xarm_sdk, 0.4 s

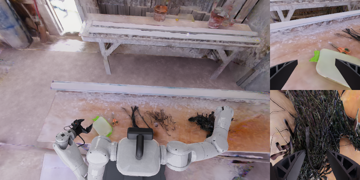R 344 -626 54, 0 0 -100, -99 14 0, 44. L 251 408 149, 74 -33 -59, -40 -92 2, 90. Camera -130 31 1290, 53 1 -85, 5 -100 2
right.set_servo_cartesian([344.3, -626.4, 53.9, 180.0, 0.0, -97.9])
right.set_gripper_position(413)
left.set_servo_cartesian([250.9, 408.4, 149.1, 177.7, -53.9, -21.5])
left.set_gripper_position(850)

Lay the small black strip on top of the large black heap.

right.set_servo_cartesian([344.3, -625.3, 64.6, 180.0, 0.1, -97.9])
right.set_gripper_position(440)
